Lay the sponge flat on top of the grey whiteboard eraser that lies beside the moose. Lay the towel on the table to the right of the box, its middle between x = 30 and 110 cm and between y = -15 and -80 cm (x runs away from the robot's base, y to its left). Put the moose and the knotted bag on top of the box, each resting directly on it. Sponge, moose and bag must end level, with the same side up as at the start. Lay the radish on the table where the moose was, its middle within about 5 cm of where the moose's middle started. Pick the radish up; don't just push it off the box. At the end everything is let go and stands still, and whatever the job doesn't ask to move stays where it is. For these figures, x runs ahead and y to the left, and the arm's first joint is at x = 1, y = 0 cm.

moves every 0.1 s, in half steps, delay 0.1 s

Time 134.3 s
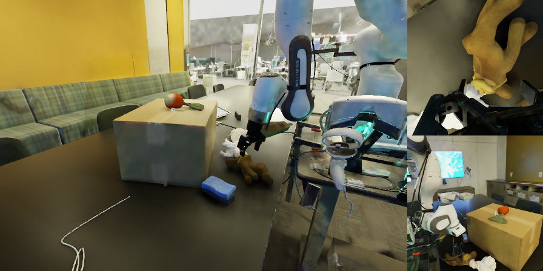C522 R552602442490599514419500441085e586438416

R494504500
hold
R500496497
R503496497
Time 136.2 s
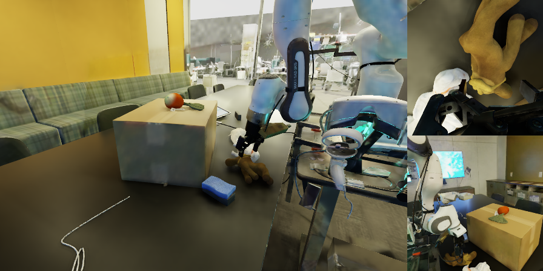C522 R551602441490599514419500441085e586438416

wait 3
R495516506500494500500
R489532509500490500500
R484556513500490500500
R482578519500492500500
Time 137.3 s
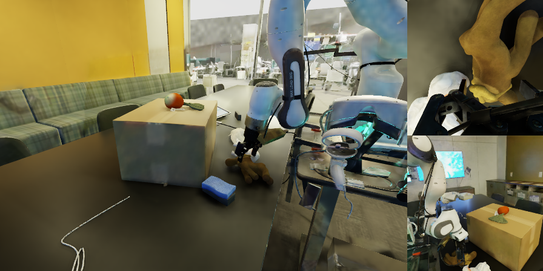C522 R550612443491599514421502439085e580447417

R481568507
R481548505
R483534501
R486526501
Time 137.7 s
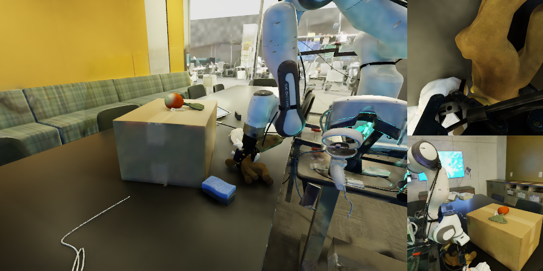C522 R549617444491598515421502439085e577453418

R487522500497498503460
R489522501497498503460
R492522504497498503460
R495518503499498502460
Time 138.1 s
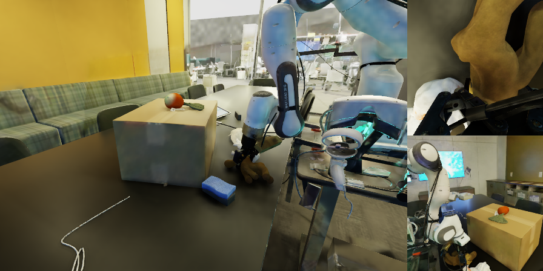C522 R548618444489599514421500438066e577454419

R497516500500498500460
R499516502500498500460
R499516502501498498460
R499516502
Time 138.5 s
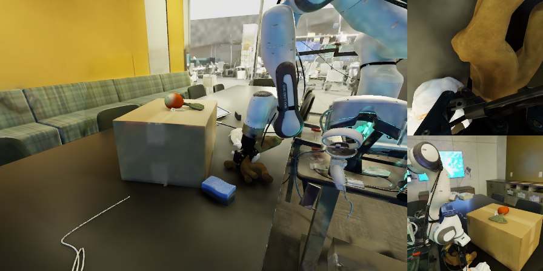C522 R548618444489599513421500438066e577454420

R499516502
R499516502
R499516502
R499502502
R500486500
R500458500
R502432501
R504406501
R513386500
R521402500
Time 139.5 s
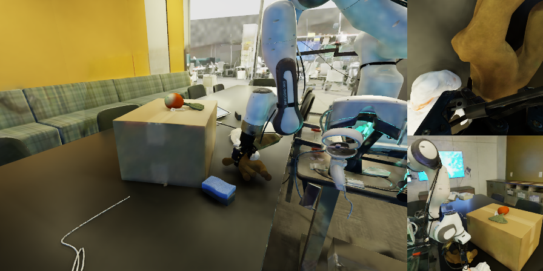C522 R545612445487598513422498437066e579449420

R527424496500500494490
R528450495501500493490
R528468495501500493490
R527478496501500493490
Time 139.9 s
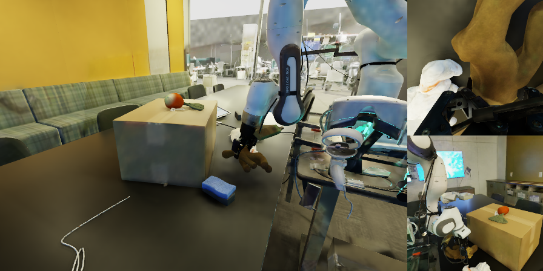C522 R546605445487598513422498438066e583442420

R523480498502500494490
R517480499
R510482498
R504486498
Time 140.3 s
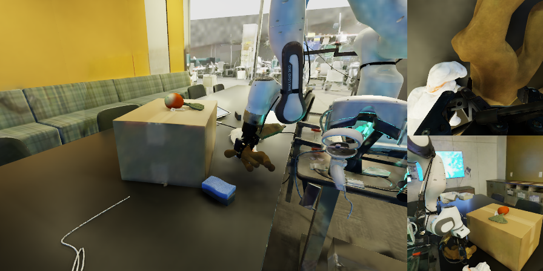C522 R548603444489599514422500437065e585440419

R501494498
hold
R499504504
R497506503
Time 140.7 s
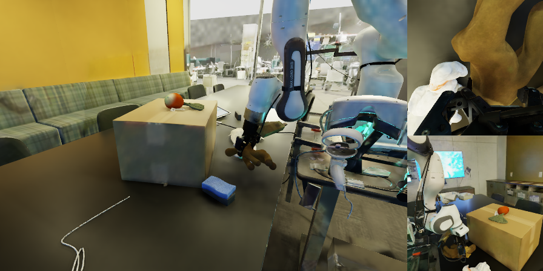C522 R549602444490599514422500438065e586438418

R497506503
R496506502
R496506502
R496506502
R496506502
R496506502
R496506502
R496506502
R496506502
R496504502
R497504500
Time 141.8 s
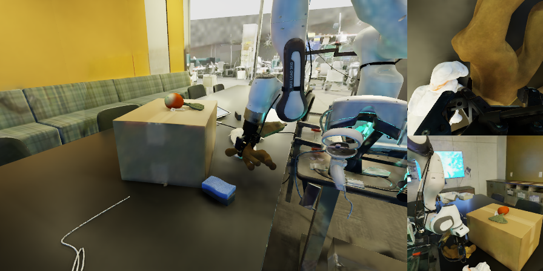C522 R549602444490598514422501437065e585439418

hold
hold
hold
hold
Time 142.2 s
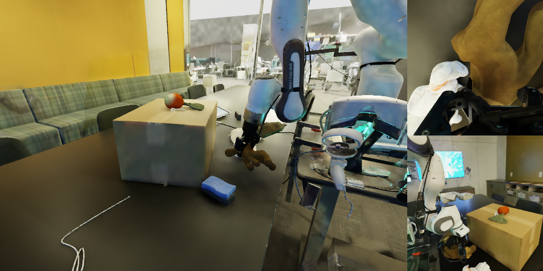C522 R548603444490598514422501438065e586438418

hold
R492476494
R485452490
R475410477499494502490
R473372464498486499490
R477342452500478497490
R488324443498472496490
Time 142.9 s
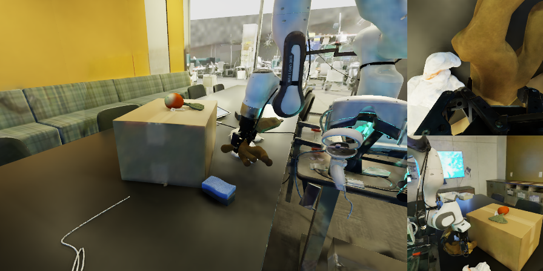C522 R541593443487598514425500433065e592432417

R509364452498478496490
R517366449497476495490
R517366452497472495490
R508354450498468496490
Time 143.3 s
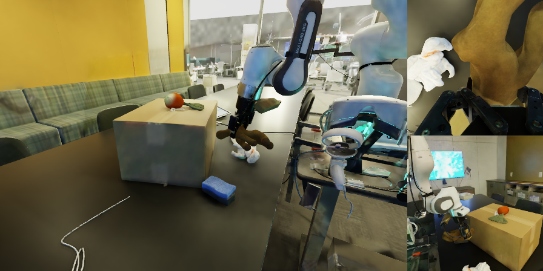C522 R537574436486598513434500425065e608418415

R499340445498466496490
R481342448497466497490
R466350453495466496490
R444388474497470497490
